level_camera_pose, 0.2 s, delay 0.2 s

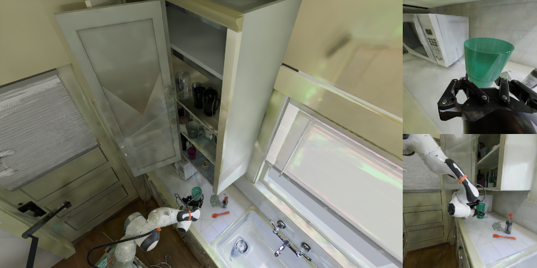R -38 1630 746, 30 34 89, 95 1 -33, 72. Camera 1749, 0 75 66, 100 0 0
R491908437530534589595501467072

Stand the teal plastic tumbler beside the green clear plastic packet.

R492919440529534589595500469031
